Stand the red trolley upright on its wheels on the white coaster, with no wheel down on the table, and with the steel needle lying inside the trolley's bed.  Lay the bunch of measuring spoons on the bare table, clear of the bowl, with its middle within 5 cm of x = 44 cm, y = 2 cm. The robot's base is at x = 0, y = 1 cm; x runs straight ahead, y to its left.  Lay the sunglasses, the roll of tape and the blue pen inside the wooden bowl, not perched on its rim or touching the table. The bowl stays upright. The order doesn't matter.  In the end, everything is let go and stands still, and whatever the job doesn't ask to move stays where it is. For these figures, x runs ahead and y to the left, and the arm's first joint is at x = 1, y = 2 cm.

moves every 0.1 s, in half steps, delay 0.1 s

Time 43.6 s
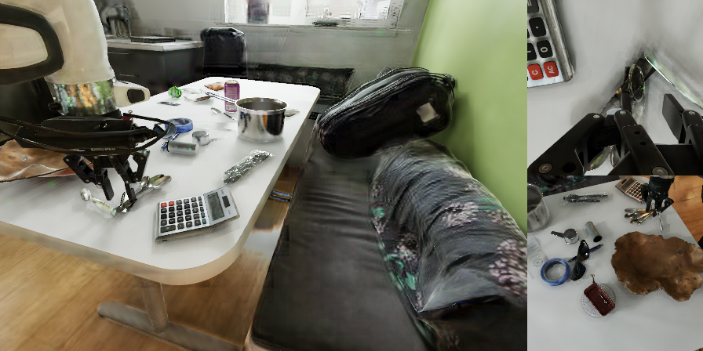C531 R431578357499600505401500485036e397416309

hold
hold
hold
hold
hold
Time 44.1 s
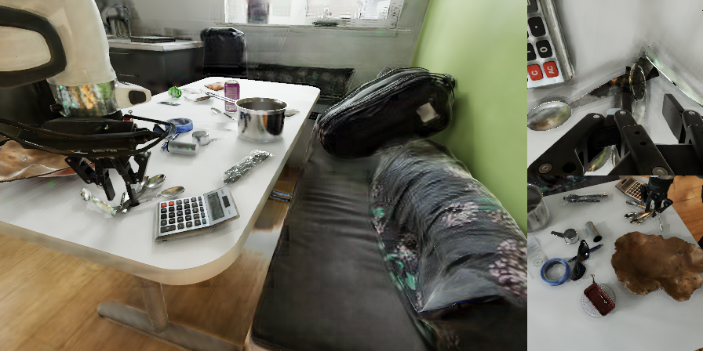C531 R431579357499600505401500486036e398417309

hold
hold
R503464496500506502500
R507430495498514502500
R518426489498540502491
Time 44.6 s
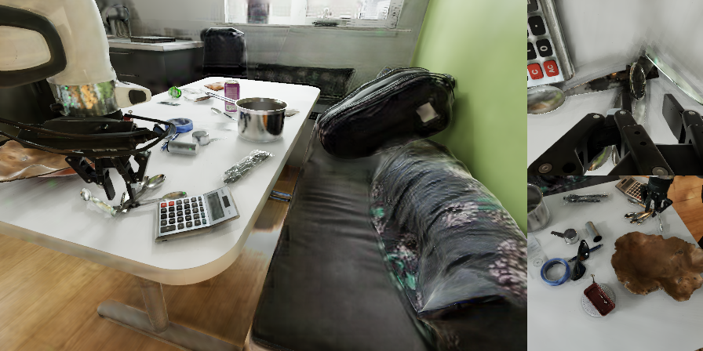C531 R431578357499600506401500488036e397416309

R526434481493562503491
R525454474493580503486
R524474472493586505494
R524488472495590505487
R523494476495592507493
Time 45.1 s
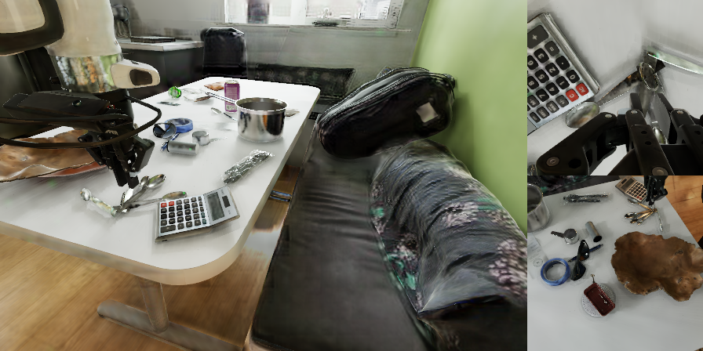C531 R438569354501600504404500529020e391412304

R524494482495592507488
R523494484495592505494
R523510488495588505488
R520524490495582505493
R511544494497556506494
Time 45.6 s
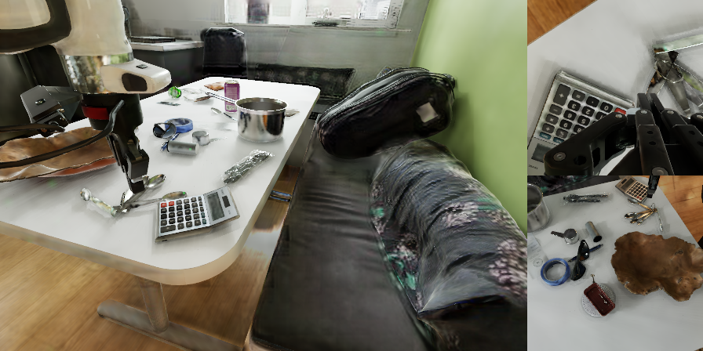C531 R444569350502600502435500576004e391412305

R504558501497532506500
R499560506499516504500
R499558508499508504500
R500548508500506502499
R502538509
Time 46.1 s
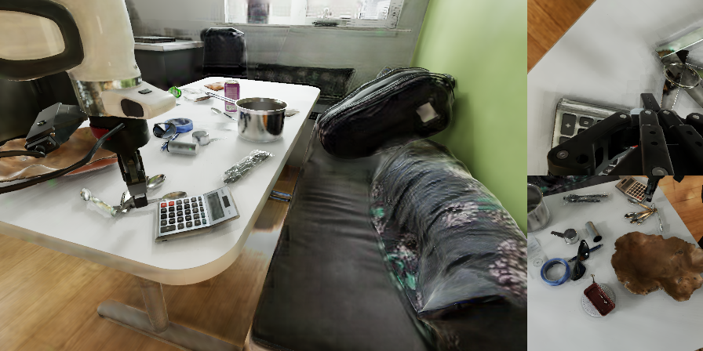C531 R444577348501600500450500587001e396416310

R500526512
R497516516
R490508522500484502499
R485504528500466502499
R480502533500448502499
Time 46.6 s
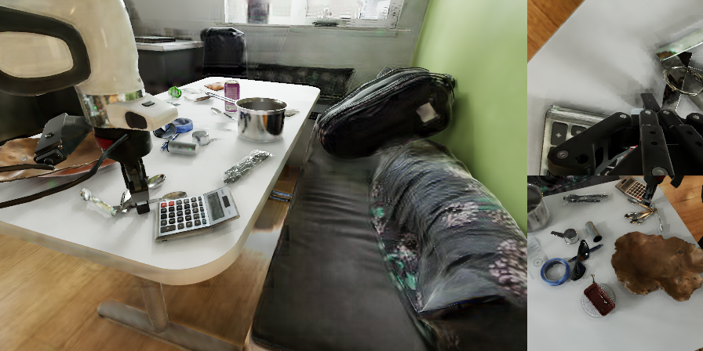C531 R444581350500600500448500586001e399419313

R475504534500436502499
R472504531500434502499
R469504527500436502499
R469504523498438502499
R468504520498440502499
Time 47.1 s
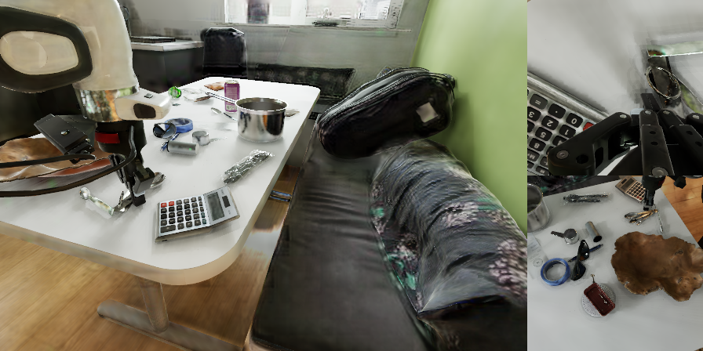C531 R439581356501600500421500561001e399419313

R475504512500458502499
R483504505499474504499
R490502500499486504499
R494502497500492502499
R495502495500494502499
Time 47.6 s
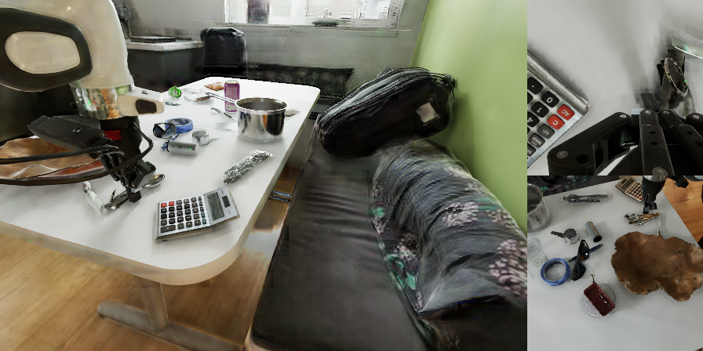C531 R436581359501600501410501544001e398419314

R495502495498494502499
R495502495
R495502495
R497500495
R497500495
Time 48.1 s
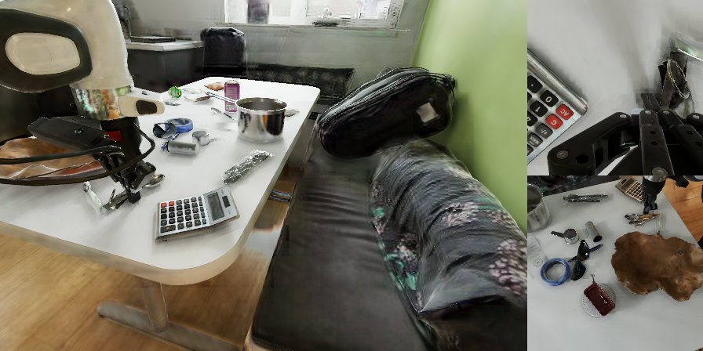C531 R436581359501600500409500542001e399419314

hold
hold
hold
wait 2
R500460500
R500420500
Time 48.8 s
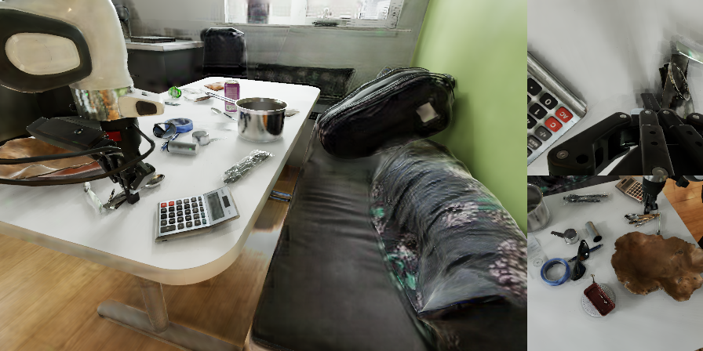C531 R436581358500600500409500542001e398419313

R501378514
R503348525
R500372567502502498514
R496408605502502498505
R494452639502502500506
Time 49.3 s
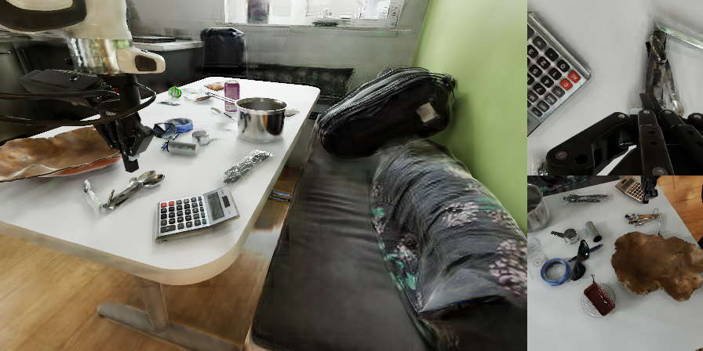C531 R437563364500600499409501541007e388412307

R496486662
R500504673501504504507
R505516678
R509520681499504504507
R510522683
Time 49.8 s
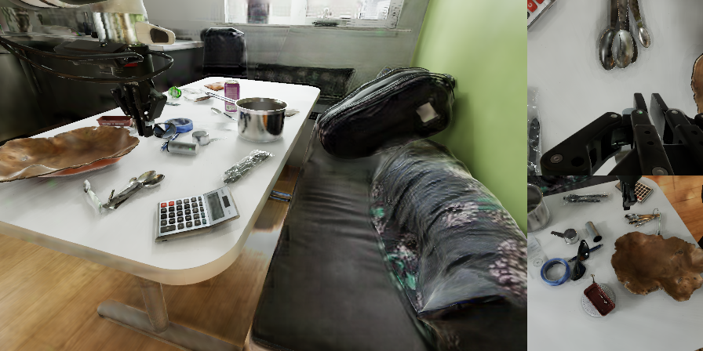C531 R435557389501600500408501540013e389414313

R510520685500506502507
R510520685
R512520685500504500507
R512520683
R514520686498504500507
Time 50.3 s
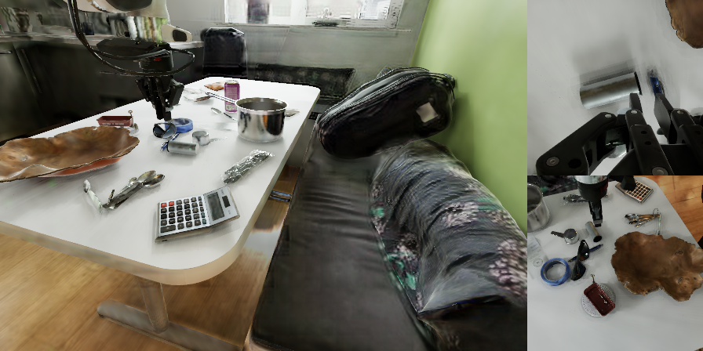C531 R435557419499600501409499540022e396426327

R511520687
R511528689498504500506
R511536689
R509568658
R510596632
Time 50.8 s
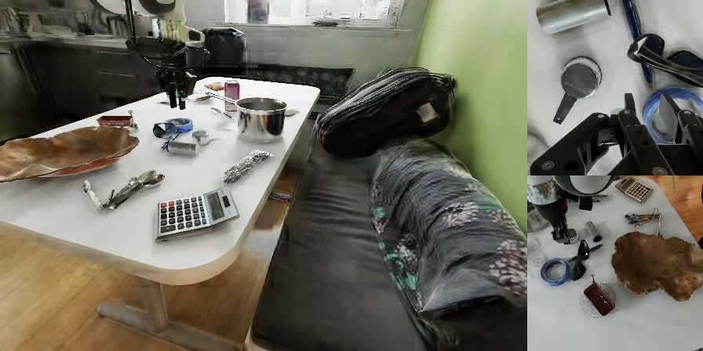C531 R436558447498600499409499541030e398445342

R511580594503504496500
R507558562
R502528541
R498506532
R495496528
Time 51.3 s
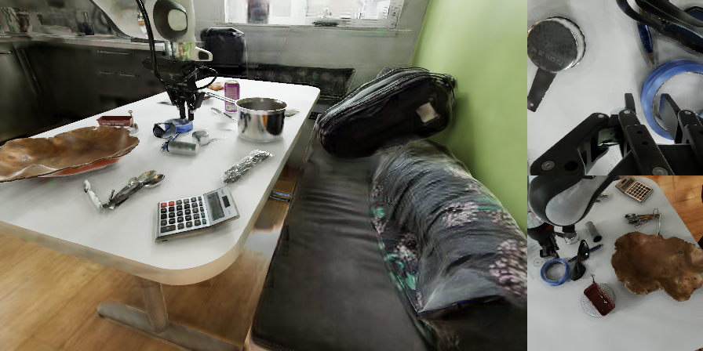C531 R438570457498600500409498542030e399464351

R493494525
R496496520
R500498512
R506500503
R506500499
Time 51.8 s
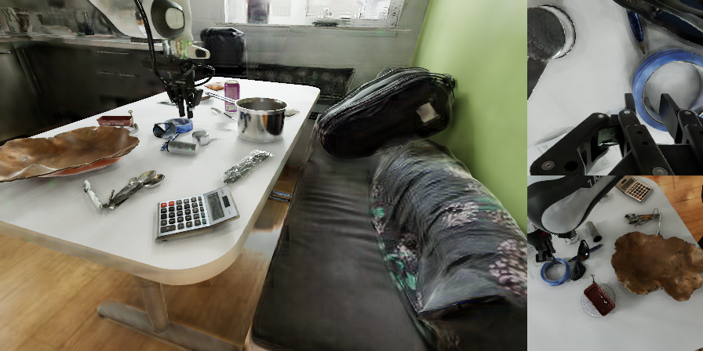C531 R436569461500600500409500542030e397466353

R505500497
hold
R496500497
R496500497
R496500497
R496500497
R496500497
R494500499
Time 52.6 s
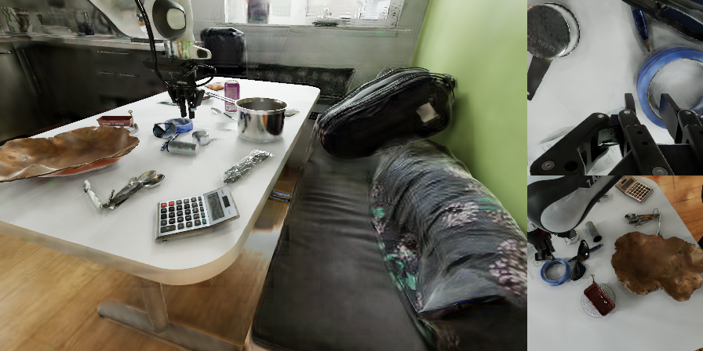C531 R437570461500600500409500543030e397467353

R494500499
R494500499
R496500497
hold
hold
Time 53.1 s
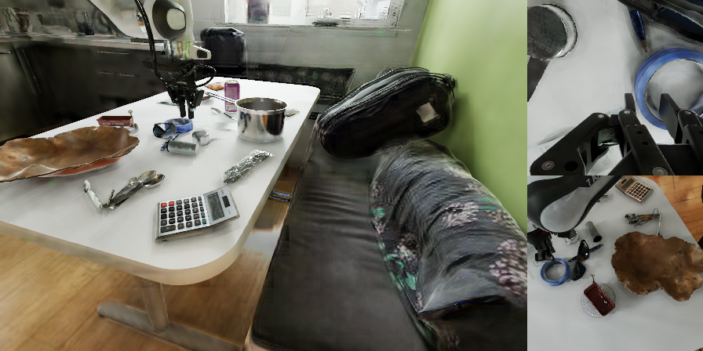C531 R437570461499600500410499543030e397467353

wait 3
R500514502
R498526502
R497536504
R500536508
R502536509
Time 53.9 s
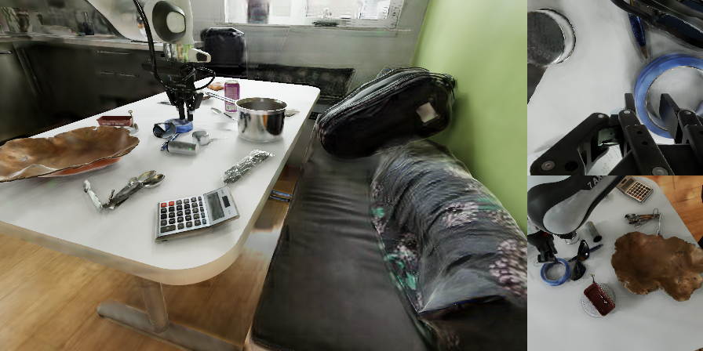C531 R436572460499600499409499542030e397467353

R504534511
R506530513
R506530513
R508528514
R507528516
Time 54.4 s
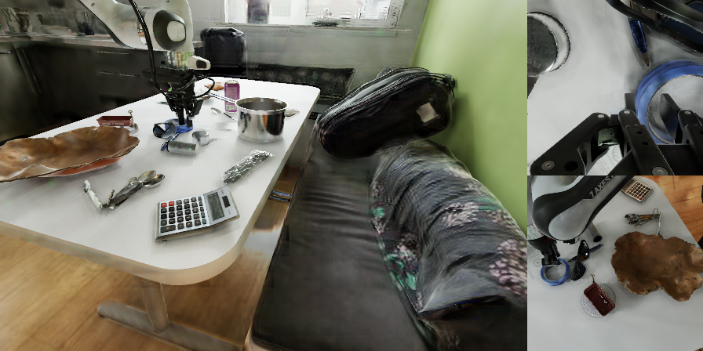C531 R435577459498600499409499542030e397469353

R509524516
R509518516
R511514516
R511510518
R511508518
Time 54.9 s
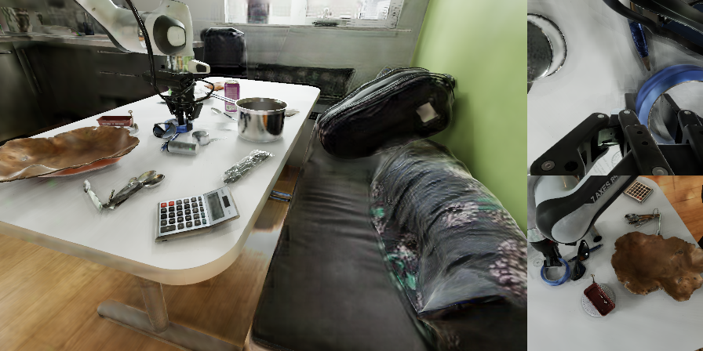C531 R435579459498600499409498542030e398471354

R511508518
R511508516
R509508516
R510504514
R506500511
R504496509
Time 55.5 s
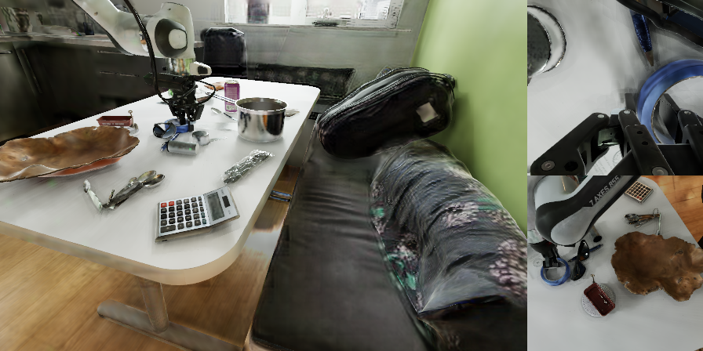C531 R436581460498600500409499542030e397473354

R504496503
R502496498
R501498496
R501500494
R499500494
R499500496
R499500496
R497500495
R497500495
R499500496
R499500496498500500470
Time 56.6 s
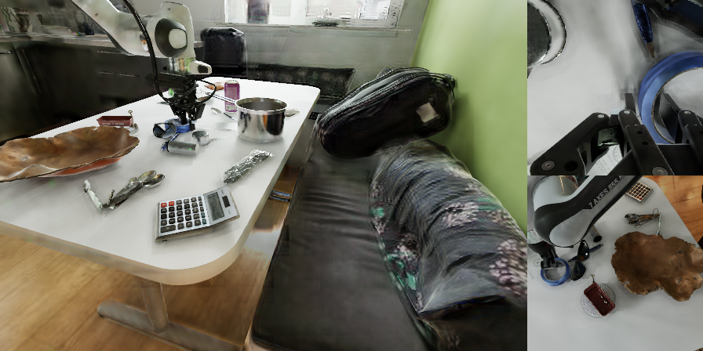C531 R437580462500600501409499542030e397474355

R499500496498500500470
R499500496498500500472
R498498498498500500483
R498498498498500500488
R498498498498500500488
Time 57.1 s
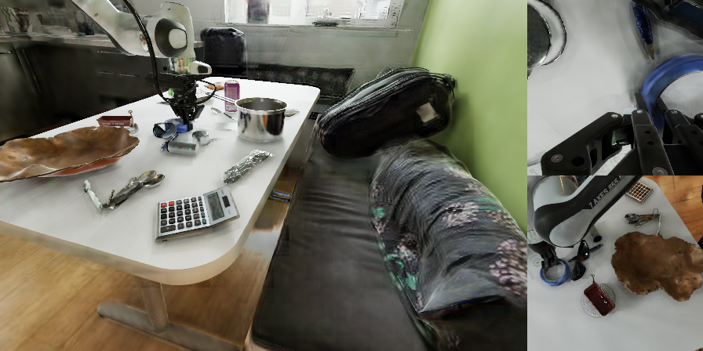C531 R436580461500600500409500542012e397474355

R498498498498500500488
hold
hold
hold
hold
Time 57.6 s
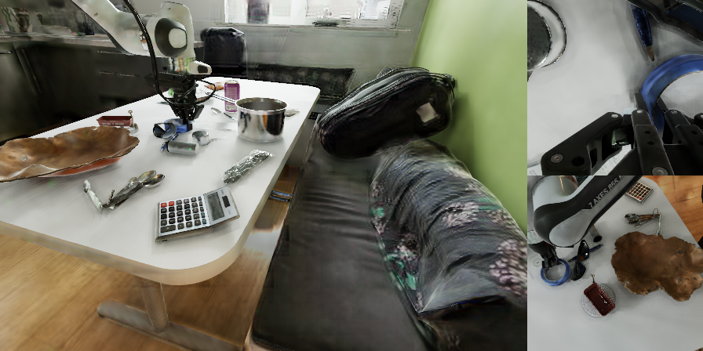C531 R436580461499600499409500542012e397474355

R502474500
R502448500
R502414502
R502388502
R498384498
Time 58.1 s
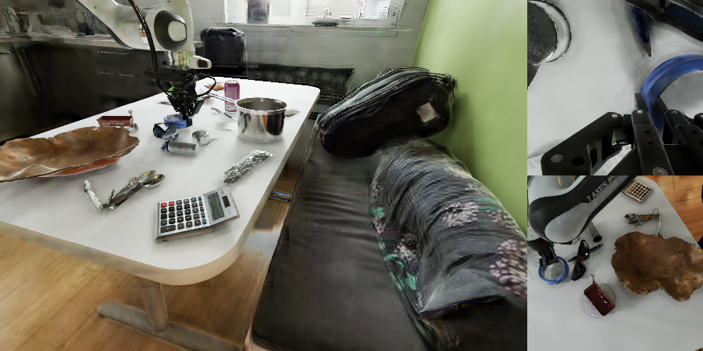C531 R437574461500600499409500542012e396472354

R495392495
R491430492
R490464490
R489492492
R489504492
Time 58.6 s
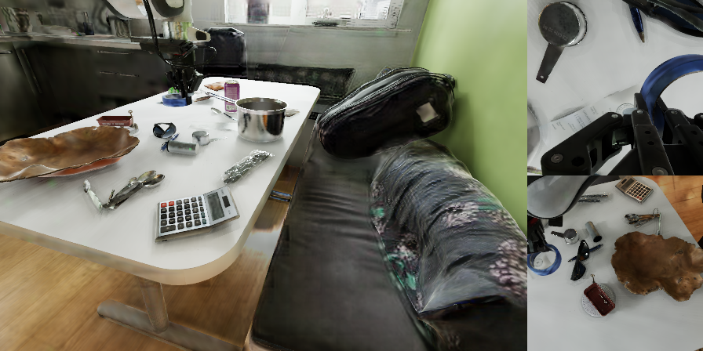C531 R438558462502600499409502541012e395463353

R491504494
R493500497
R496496499506502503490
R498494502506502503490
R500494502
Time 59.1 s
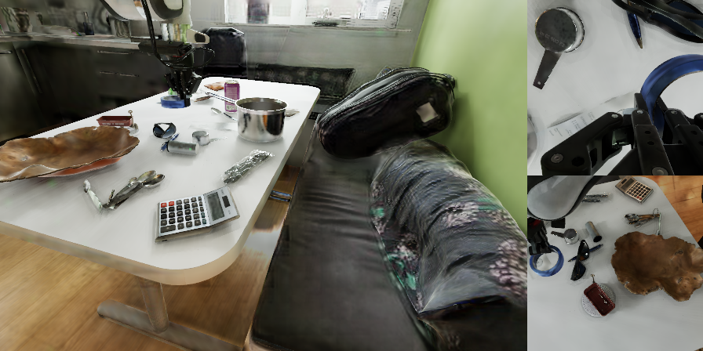C531 R437560461501600498409501542012e395462353

R500496500
hold
hold
R497502504
hold
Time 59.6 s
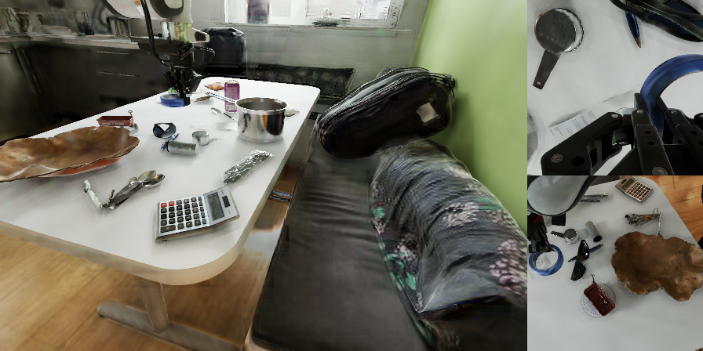C531 R436559461500600500409500542012e396460352

hold
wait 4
R494476489
R487450473502498500490
R465450436504494501490
R462460430504494501490
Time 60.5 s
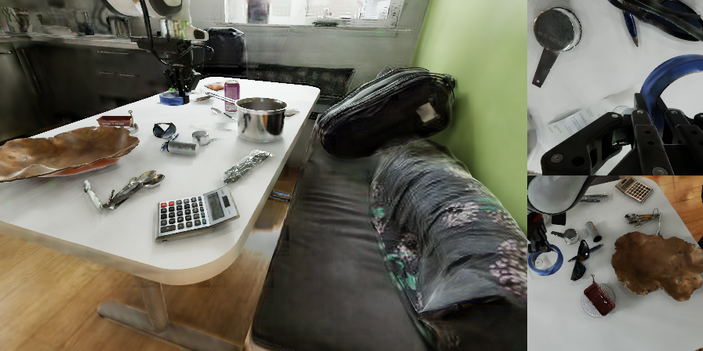C531 R436556461500600501409499542012e396457350

R445476392504492503490
R430488365506490503490
R418496342506488503490
R411494324508486501490
R408490318508484501490
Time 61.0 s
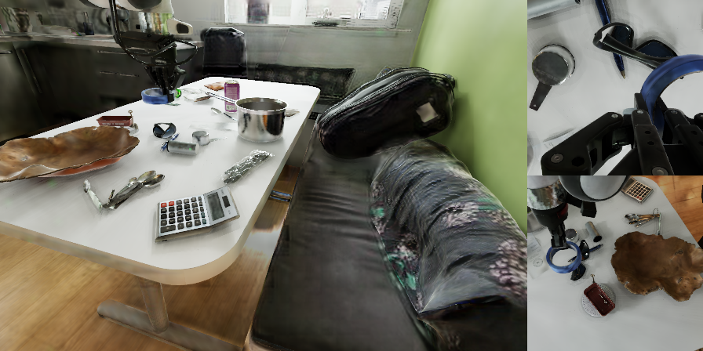C531 R426554447498600507408496539012e394437339

R409486316508484500490
R411484316508484500490
R414486321509486498490
R417488326511486498490
R429512348509488498490
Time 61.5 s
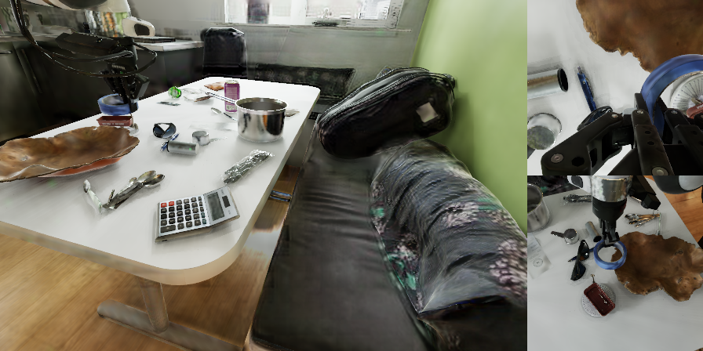C531 R410554420495599513405491531012e387419323

R441534369507488495490
R464558410505490495490
R480572445505492497490
R492572476502494498490
R501570496502494500490
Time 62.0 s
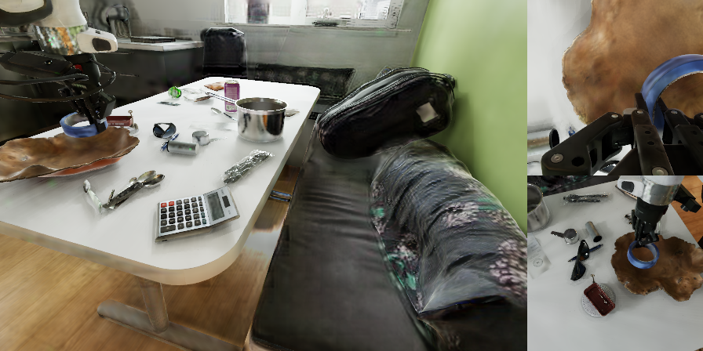C531 R400562400496599516404491528012e381413316

R503564505500494498490
R502560511
R499550514
R499542518
R500530520
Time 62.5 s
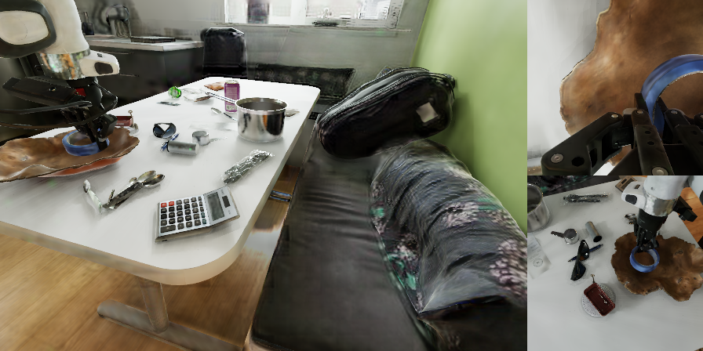C531 R400571397496599516404491526012e386417322

R503522519
R505514519502498500514
R505510517502498500510
R503508517500498500510
R503508515
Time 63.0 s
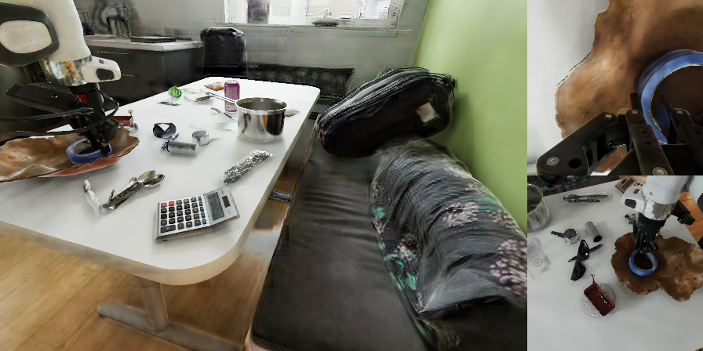C531 R400574398496599517404491526020e387419324

R502508513
R502508509
R502506502
hold
hold
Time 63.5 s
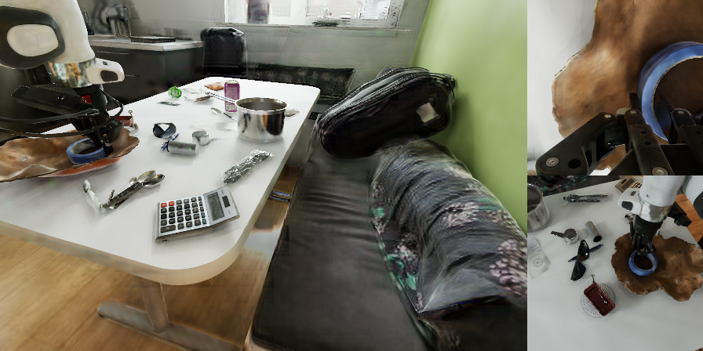C531 R401575400495598517404491525021e388420325

hold
hold
hold
hold
hold
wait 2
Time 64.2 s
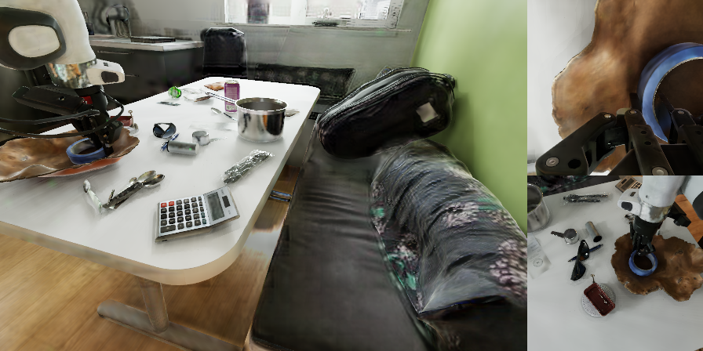C531 R401575400495599516404491525021e388421325

hold
hold
hold
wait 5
R500462498
R500422500500498500500
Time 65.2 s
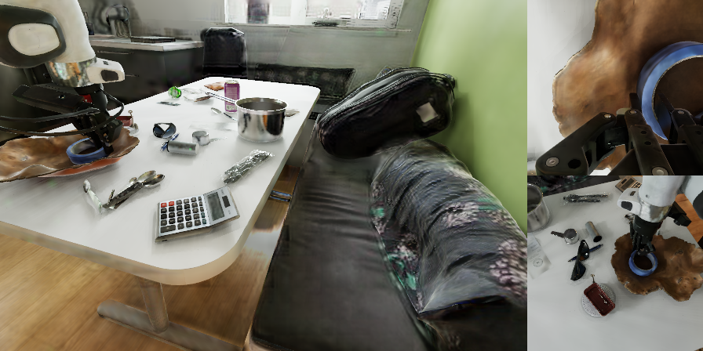C531 R401574400495599516404491525021e387420324

R523412529499476496507
R547416554496452491507
R571446577494432489512
R584476595492422488506
R588502606491418492512
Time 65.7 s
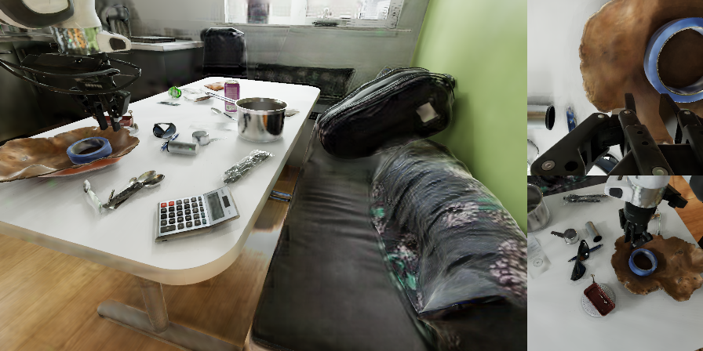C531 R406560407498599512400498504032e385416320

R588520614489416494507
R589528621488414498513
R590532627490414500509
R585532622489418502512
R577530618491424502506
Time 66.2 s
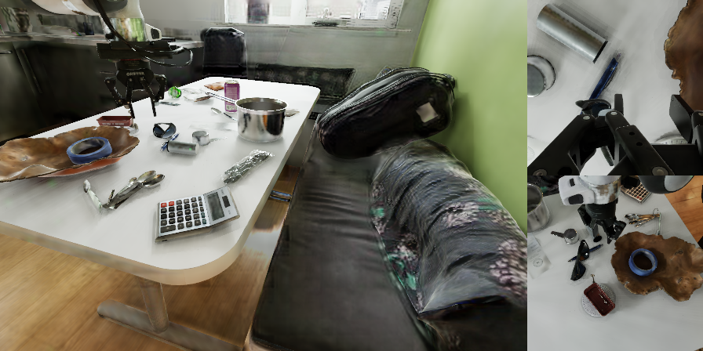C531 R422558422502600502412503453049e393424327

R552528591495448505500
R530526565499470506500
R512524543503484507500
R503520529503490507500
R498516524503492507500
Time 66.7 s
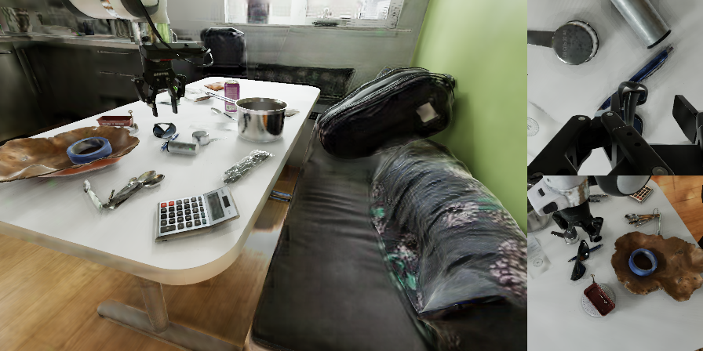C531 R430560433502600499426501433054e399435334

R498512520503494505500
R499512518503496505500
R502510511
R503506505
R504502501
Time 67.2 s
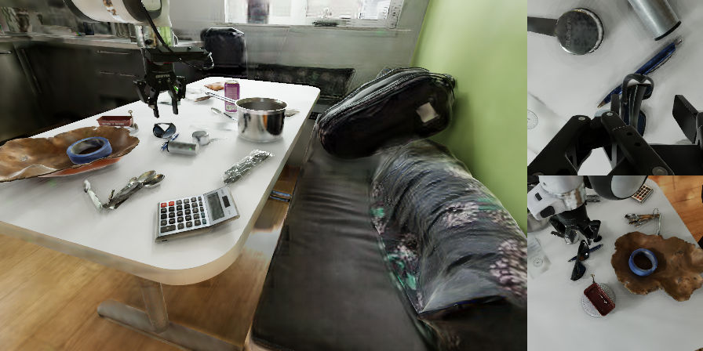C531 R430562436500600500428500431054e401437335

hold
hold
R496496499
R496498497
R498498498
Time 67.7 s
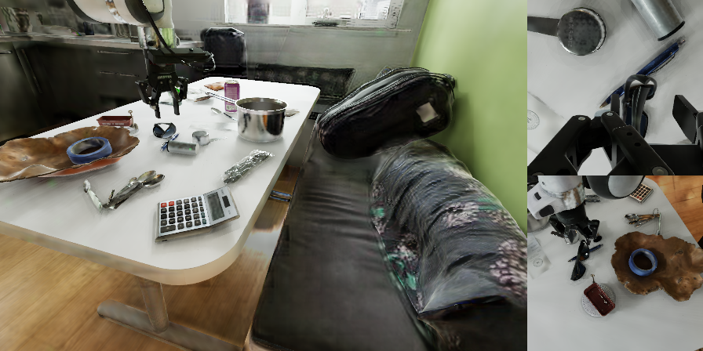C531 R430562436499600500428500431054e402438335

R499498496
R499498496
R499498496
R499498496
R497522495500504500500
R497544493500506500500
R497546493500506500500
R498556500500506498500
R499556504502506498500
R500554508503504496500
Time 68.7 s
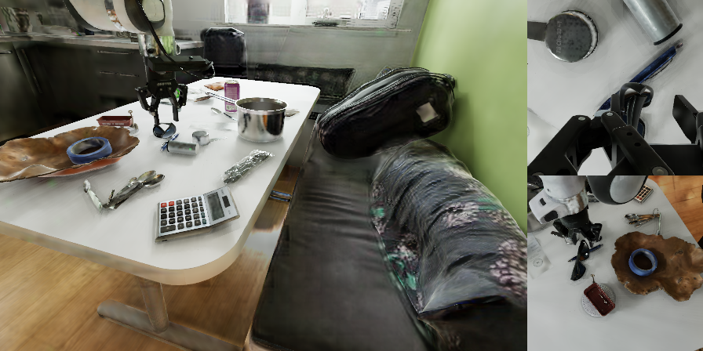C531 R429567434498600499427498432054e403440336

R500542508503504496500
R502536511
R504530511
R504528513
R506530513
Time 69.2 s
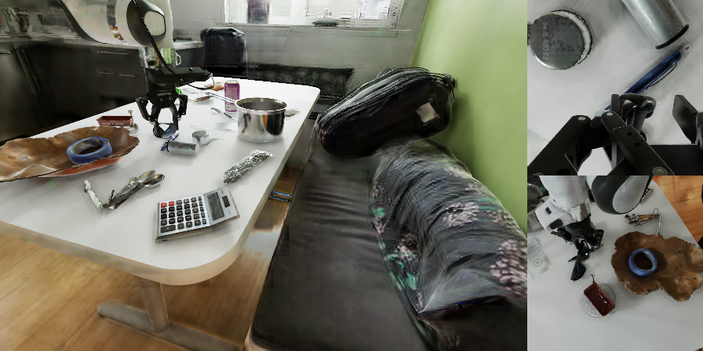C531 R429573433498600499427498432054e403443338

R506530513
R506532513
R505528515
R505522515
R507516518
